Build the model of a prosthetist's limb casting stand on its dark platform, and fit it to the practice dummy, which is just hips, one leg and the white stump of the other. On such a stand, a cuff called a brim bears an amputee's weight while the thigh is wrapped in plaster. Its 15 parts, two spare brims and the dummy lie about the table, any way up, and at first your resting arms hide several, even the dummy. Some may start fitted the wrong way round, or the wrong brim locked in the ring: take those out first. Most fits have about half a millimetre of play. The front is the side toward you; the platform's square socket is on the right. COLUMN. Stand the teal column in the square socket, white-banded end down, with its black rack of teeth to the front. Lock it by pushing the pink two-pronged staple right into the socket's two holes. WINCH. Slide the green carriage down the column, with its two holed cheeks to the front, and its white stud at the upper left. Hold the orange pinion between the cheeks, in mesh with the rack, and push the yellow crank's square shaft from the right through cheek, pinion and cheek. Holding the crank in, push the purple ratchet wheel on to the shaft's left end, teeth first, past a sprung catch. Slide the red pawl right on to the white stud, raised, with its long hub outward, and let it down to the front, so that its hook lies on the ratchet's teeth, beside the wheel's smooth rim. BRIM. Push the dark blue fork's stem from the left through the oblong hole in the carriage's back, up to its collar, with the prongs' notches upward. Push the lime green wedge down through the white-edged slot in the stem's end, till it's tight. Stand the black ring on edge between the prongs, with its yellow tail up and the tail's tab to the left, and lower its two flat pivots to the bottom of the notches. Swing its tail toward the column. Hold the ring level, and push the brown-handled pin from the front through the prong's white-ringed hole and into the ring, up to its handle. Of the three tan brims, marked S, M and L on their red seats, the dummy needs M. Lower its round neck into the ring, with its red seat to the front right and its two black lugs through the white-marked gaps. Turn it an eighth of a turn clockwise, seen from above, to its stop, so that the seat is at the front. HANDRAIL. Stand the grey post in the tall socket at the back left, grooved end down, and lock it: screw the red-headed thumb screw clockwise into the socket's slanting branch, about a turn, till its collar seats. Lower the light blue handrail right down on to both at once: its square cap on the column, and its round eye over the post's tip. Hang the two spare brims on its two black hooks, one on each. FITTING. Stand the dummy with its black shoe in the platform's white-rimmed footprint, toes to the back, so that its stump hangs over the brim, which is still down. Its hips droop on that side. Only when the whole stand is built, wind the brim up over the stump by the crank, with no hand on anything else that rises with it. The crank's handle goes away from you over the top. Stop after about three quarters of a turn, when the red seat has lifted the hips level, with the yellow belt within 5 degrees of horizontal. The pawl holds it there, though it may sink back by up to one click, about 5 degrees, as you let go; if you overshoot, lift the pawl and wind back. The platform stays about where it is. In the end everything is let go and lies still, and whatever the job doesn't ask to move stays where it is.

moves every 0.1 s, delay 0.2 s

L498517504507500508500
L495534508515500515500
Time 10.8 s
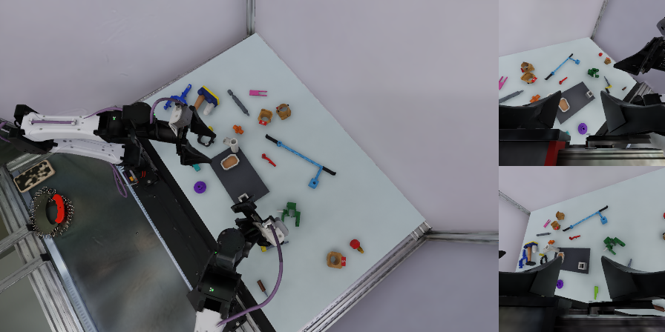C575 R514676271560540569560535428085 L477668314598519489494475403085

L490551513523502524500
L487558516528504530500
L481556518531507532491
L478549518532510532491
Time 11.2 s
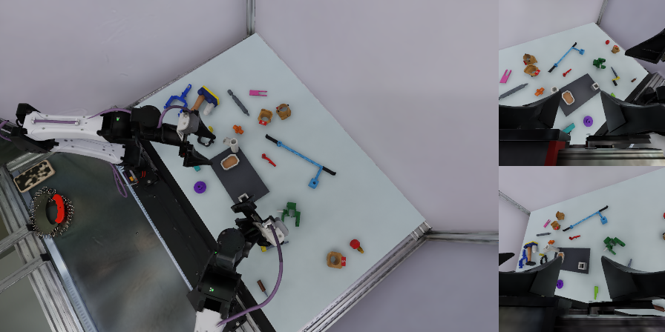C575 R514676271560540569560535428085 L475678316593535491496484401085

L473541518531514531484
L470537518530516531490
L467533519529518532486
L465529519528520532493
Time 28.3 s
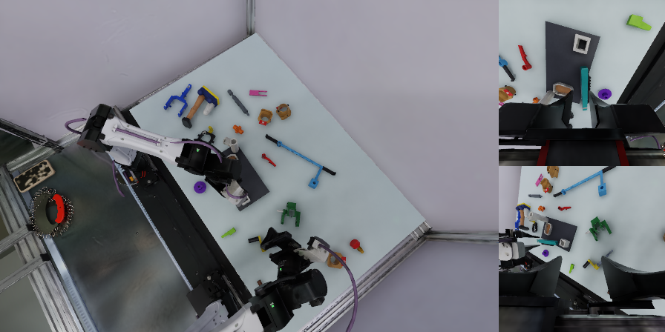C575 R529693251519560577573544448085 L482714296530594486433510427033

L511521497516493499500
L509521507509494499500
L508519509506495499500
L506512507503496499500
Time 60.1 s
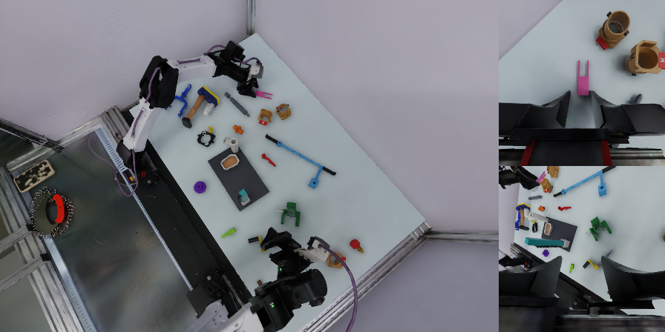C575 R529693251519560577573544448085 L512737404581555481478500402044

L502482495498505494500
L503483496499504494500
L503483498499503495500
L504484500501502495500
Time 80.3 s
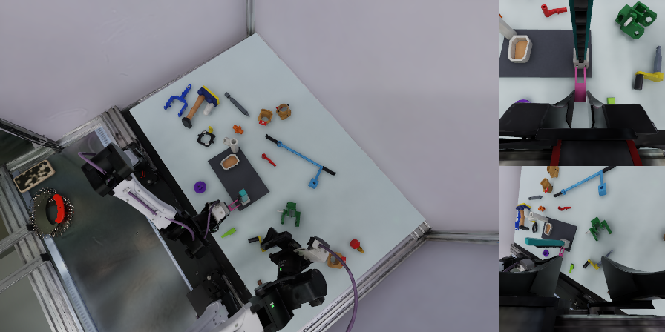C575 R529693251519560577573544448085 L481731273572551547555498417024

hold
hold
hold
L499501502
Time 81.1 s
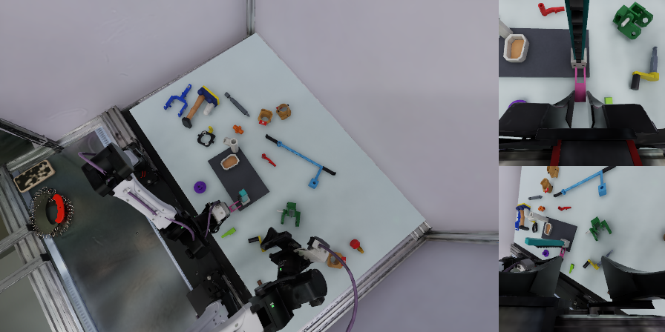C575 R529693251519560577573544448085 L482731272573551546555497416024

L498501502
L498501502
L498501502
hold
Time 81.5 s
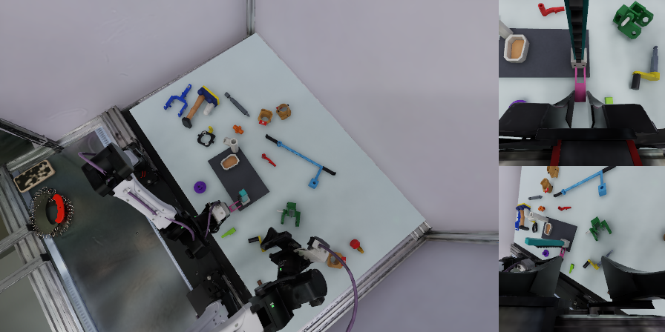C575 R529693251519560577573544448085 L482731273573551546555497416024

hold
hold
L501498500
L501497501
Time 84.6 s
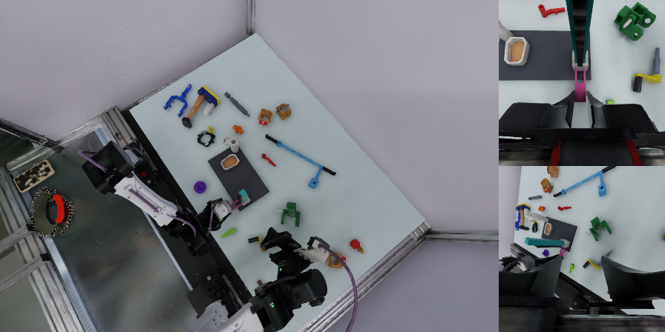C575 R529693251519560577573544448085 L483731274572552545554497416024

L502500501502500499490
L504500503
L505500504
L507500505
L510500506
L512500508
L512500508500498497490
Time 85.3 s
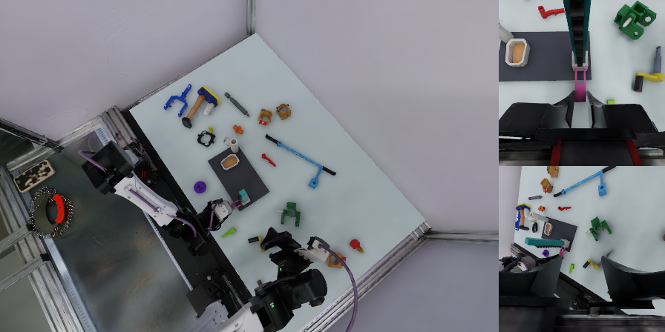C575 R529693251519560577573544448085 L483731274572552545553499415024

L512500507500498497490
L512499507501499497490
L513499508501499497490
L513499508501498497490
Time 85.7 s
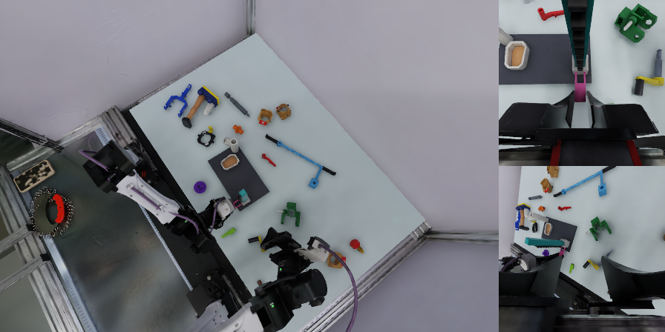C575 R529693251519560577573544448085 L485731276572552545553499416024

L513499508500498497490
L514499508500498497490
L516499509500498497490
L516499509500498497490
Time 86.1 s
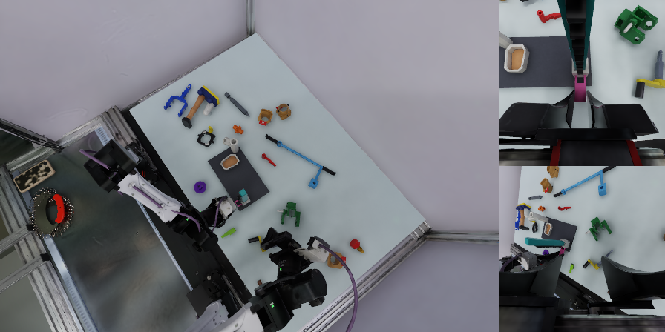C575 R529693251519560577573544448085 L486731277573552545553499415024

L500500500500500500490
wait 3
L500500500500498498490
L499501499500497496490
L499501499500497496490
L500501499501498497490
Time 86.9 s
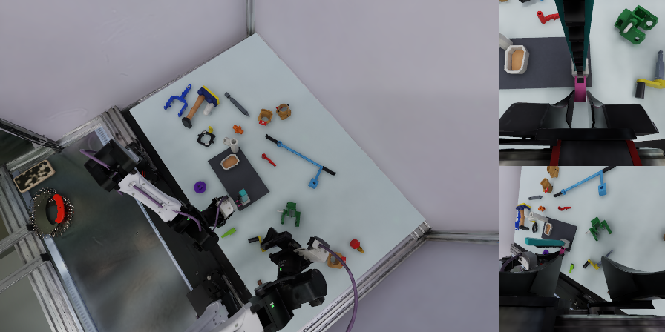C575 R529693251519560577573544448085 L487731277573552545553499415024

L500501501499498496490
L501502502497498495490
L502500503498497494490
L504498505498497495490
L505498504500497497490
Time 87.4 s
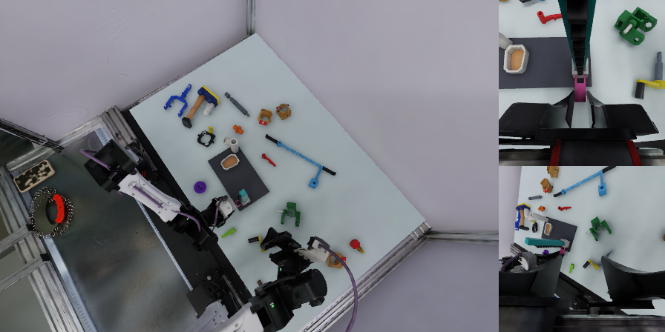C575 R529693251519560577573544448085 L487731277573551545553498415024

L506498504502497499490
L507498504503497500490
L508499505505497501490
L509499506504497500490
L509499507504497499490
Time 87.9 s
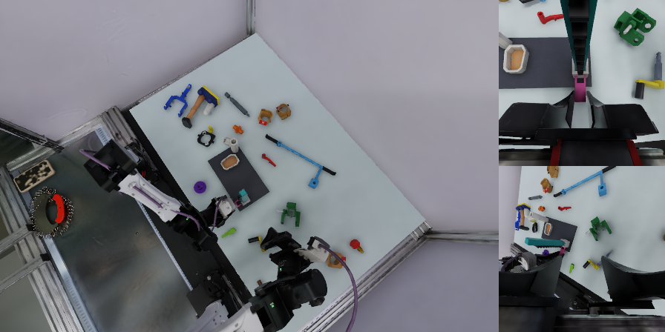C575 R529693251519560577573544448085 L487731277573551545553498415024

L508499506501498498490
L509498507500498497490
L510499507500498497490
L510499507500498497490
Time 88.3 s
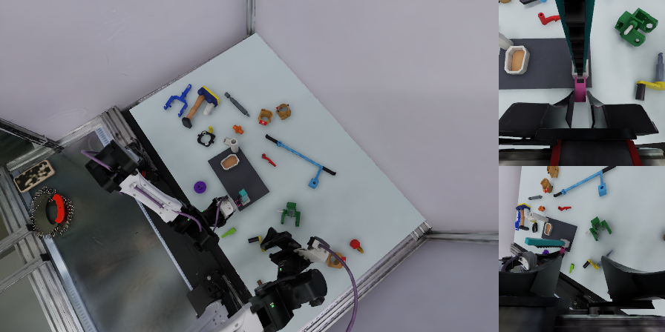C575 R529693251519560577573544448085 L487731277573551546554499416024

L510498508500498497490
L512499509500498497490
L513497510500497496490
L513495512501496495490
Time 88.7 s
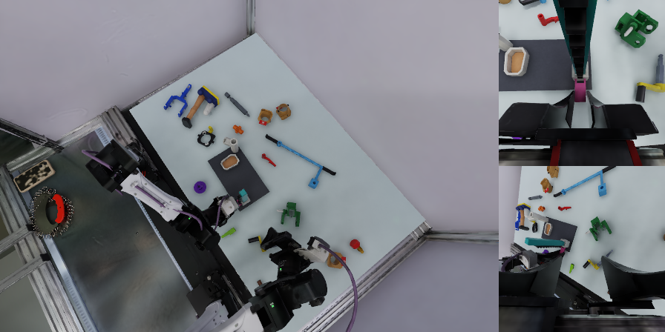C575 R529693251519560577573544448085 L488731278573551546553499415024

L512495511500496495490
L512495510500496495490
L510497508500497496490
L508499506500497497490
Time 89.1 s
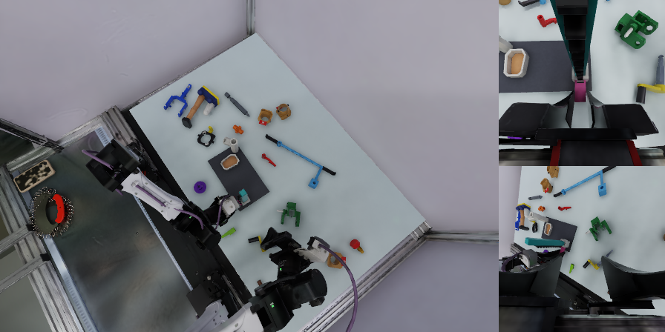C575 R529693251519560577573544448085 L489731278573551545553499415024

L507500505500498498490
L507499505500498497490
L507499505500498497490
L507499505500498497490
L507499505500498497490
L507499505500498497490
L507499505500498498490
L506499504500498498490
L505499503500498498490
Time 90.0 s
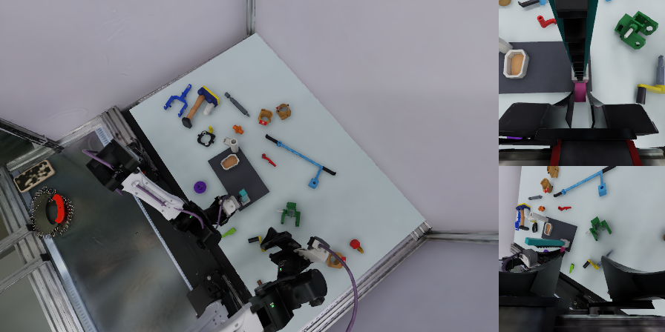C575 R529693251519560577573544448085 L489731278573551545553499415024

L505499503500498498490
L504499503500498498490
L504499503500498498490
L503499502
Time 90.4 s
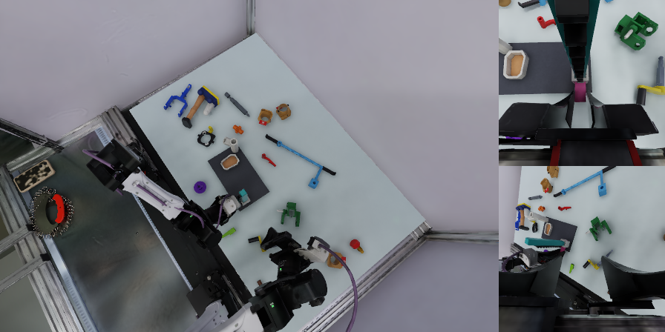C575 R529693251519560577573544448085 L490731279573551545553499415024

L500499500
L498500499
L497500498
L497500498
L497500498
L498500499503498500490
L499501500505498502490
L500499502506498502490
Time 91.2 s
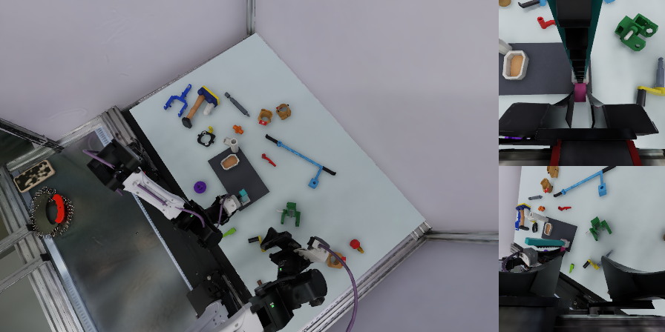C575 R529693251519560577573544448085 L490731279573551546553499415024

L502497504505498501490
L502496505504498500490
L504496504501498498490
L505496505499498496490
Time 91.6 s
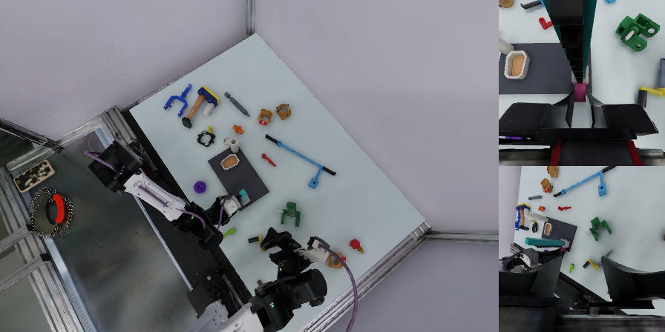C575 R529693251519560577573544448085 L490731279573550547554500416024

L505497505496498495490
L505497505494498493490
L500500500500500500490
L500500500500500500490
hold
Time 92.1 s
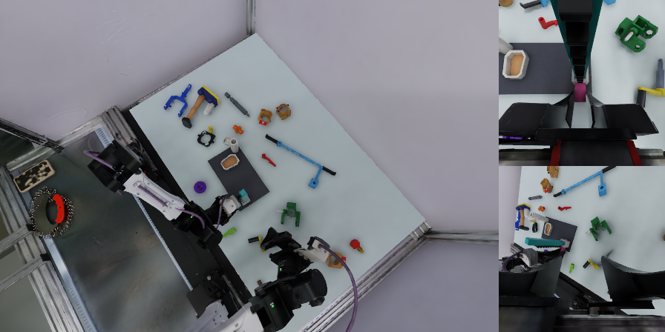C575 R529693251519560577573544448085 L490731279574549546554498416024

hold
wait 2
L500500500501500501514
L500500501501500501512
L500500501501500501510
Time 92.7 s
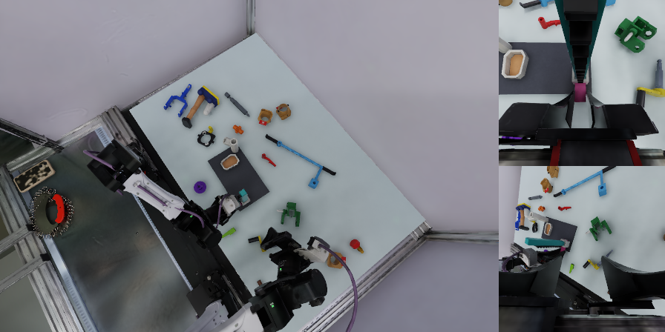C575 R529693251519560577573544448085 L490731279574549546554497416024

L496505493499503504500
L493507487498505505500
L493508487498505506500
L493509490499504506500
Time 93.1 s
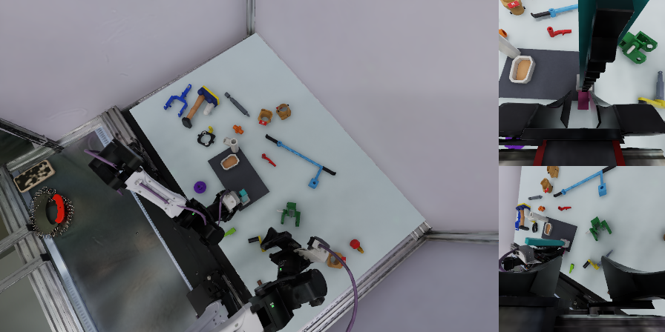C575 R529693251519560577573544448085 L492729283574545551558496419035

L494508492499504505500
L495508496499503504500
L497507499499501503500
L497505501
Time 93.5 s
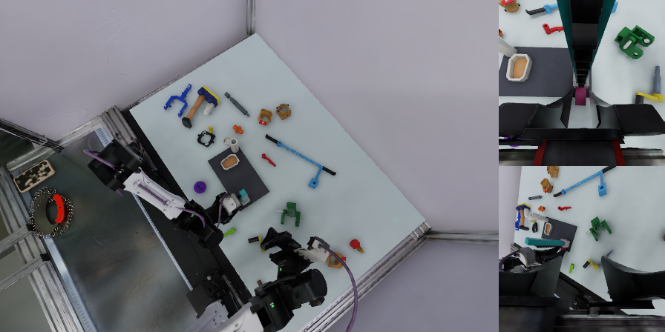C575 R529693251519560577573544448085 L492729280574547548556497417035

L498504502
L499503502
L499502502
L499501501
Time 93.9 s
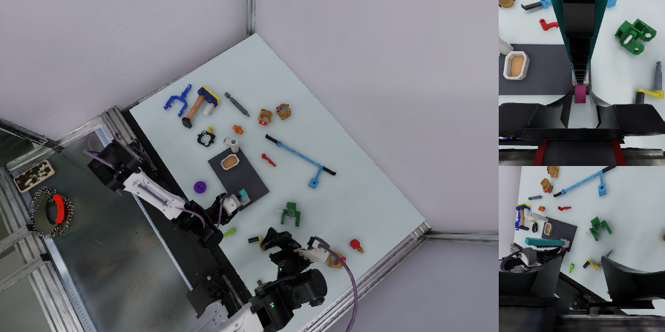C575 R529693251519560577573544448085 L491730279573549547555498416035

hold
hold
hold
hold
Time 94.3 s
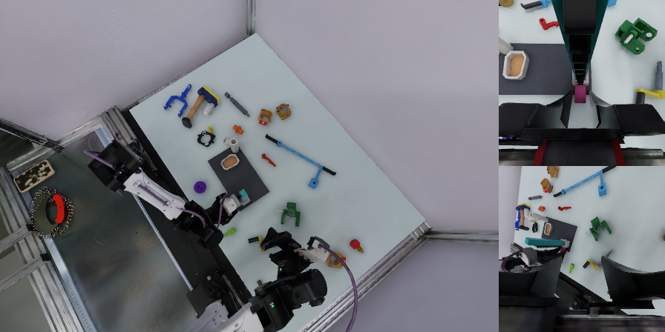C575 R529693251519560577573544448085 L491731279573549547555497417035

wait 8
R513507501502493489500 L490497499501499501500
R526513502503487477500 L481493496502499501500
R538530499503481466500 L473489492503500503500
R545543494503479460500 L470484488503501504500
R541551493502478459500 L463469493501507512500
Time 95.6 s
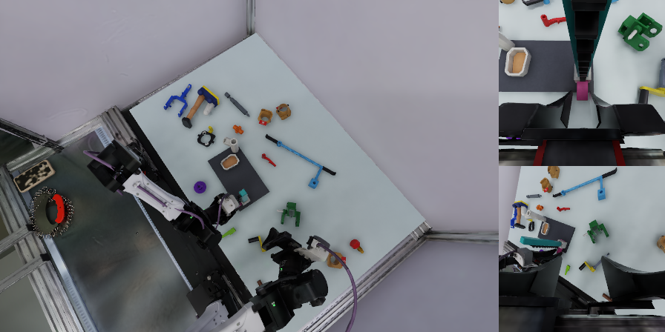C575 R532695251520558579580537452085 L488732279572551548555500417035

R535551495502477458500 L458453498498513519500
R521543509503477466500 L458442516491515526500
R511537521503478474500 L457442534487516532500
R505524528504483483500 L455455551485516536500
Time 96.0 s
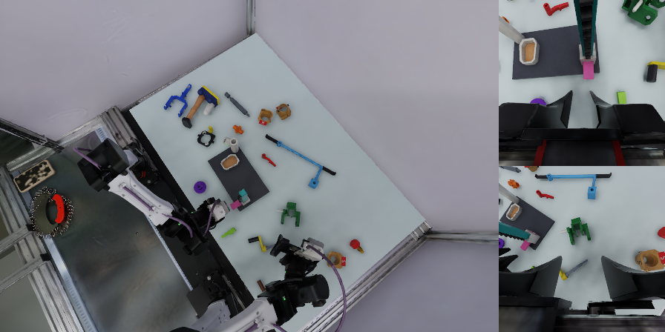C575 R540714247522553582593513467085 L476727277569558544548509413035

R501517531503487490500 L450470559484516539500
R497511527503491494500 L445479555478519537500
R497510522502494498500 L443480547471520533500
R498507513502497499500 L451474543463518522500
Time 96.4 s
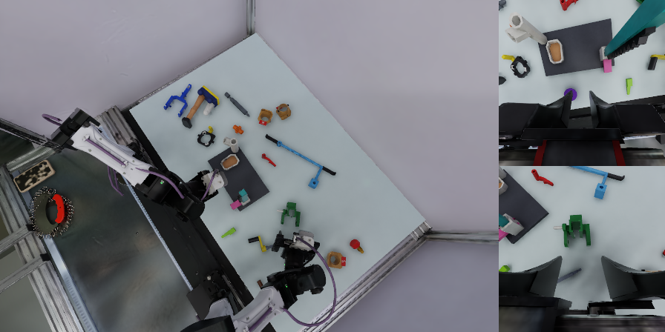C575 R541725253516551585598501481085 L467710293553580529541506409035

R499505507 L460468538457516512500
R500502503 L476463542455510497500
R499502502 L490458545456505485500
R497503501 L502457545464501477500
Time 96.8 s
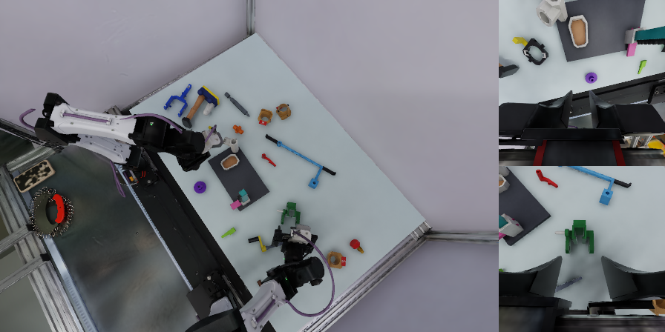C575 R541726257513549586599499486085 L455703315534594501541486410035

R497504501 L509456543473499471500
R496504500 L511462533481500473500
R497504500 L510469527486500476500
R498502500 L509474520491501481500
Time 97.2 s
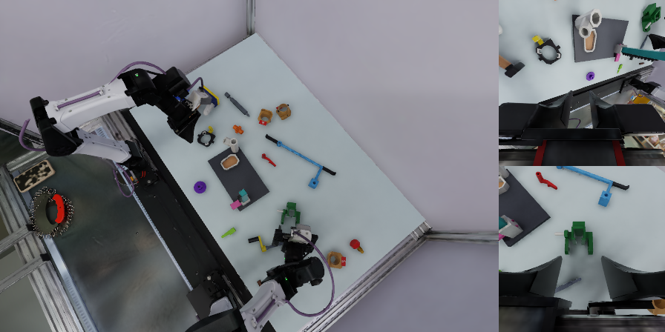C575 R541726257514548586599498485085 L452696335547586479550455426035

L508476516494501483500
L508478508497503486500
L509480502498504487500
L509481498498505489500
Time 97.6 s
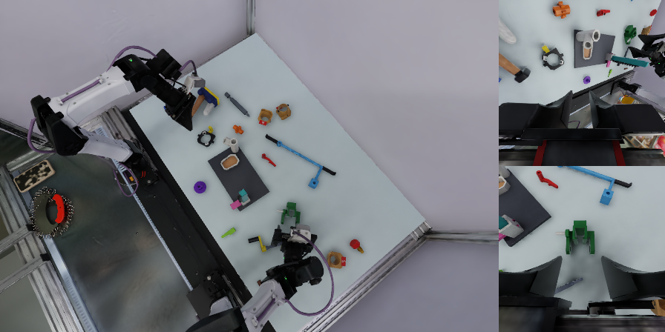C575 R541727257513549586599500485085 L451694344557579476550444434035

L510481497498504489500
L509482498499504490500
L509482498499504490500
L508484498499503491500
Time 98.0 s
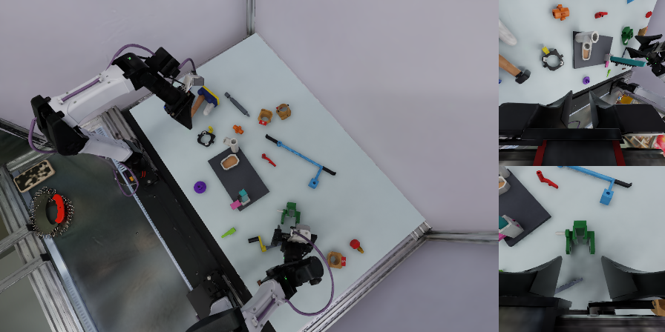C575 R541727258513549586599500485085 L451693344558577475548442435035

L506488497499503493500
L504493497499502496500
L502496498
L501498499
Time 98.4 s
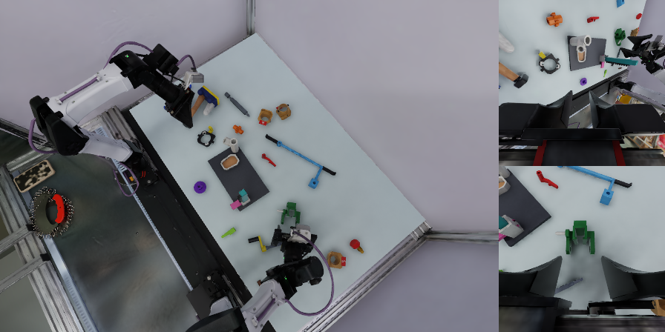C575 R541727258513549586599500485085 L453690344562573473543439434035

hold
hold
hold
R500505509
